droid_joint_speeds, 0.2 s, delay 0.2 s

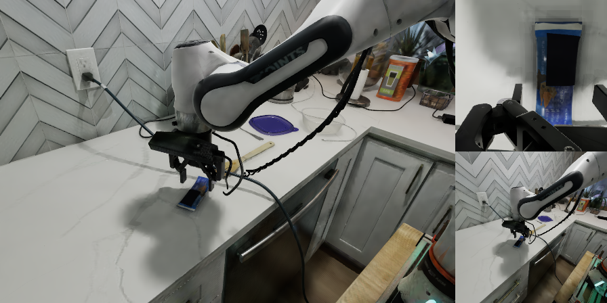R joints 19 15 16 -111 -6 126 96, 502 337 35, -2 1 -100, 86 52 -1, 73. Camera 59 606 464, 65 -54 -53, -61 -79 5

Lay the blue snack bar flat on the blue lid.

[0.00, 0.04, -0.01, -0.01, -0.02, 0.05, 0.01, 0.14]
